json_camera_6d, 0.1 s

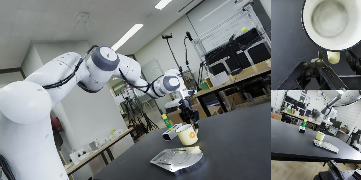R 327 207 883, 35 93 -11, -36 24 90, 43. Camera 335, -44 -90 6
{"arm": {"position": [0.327, 0.207, 0.883], "rotation": [-0.866, 0.275, -0.418, -0.360, 0.240, 0.902], "gripper": 0.043}}

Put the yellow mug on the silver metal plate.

{"arm": {"position": [0.332, 0.221, 0.885], "rotation": [-0.863, 0.274, -0.424, -0.368, 0.234, 0.900], "gripper": 0.042}}
